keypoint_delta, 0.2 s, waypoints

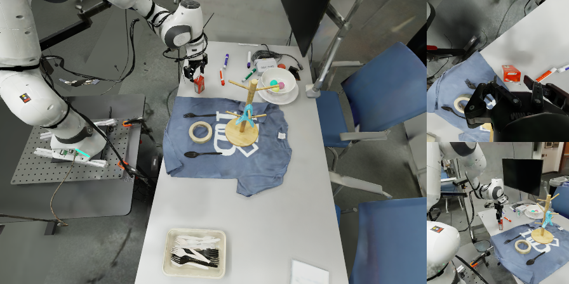R -84 751 754, 0 100 -1, 64 1 77, 76. Camera 856, 0 89 45, 100 0 0

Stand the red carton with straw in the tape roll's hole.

R509517503502500500498499503
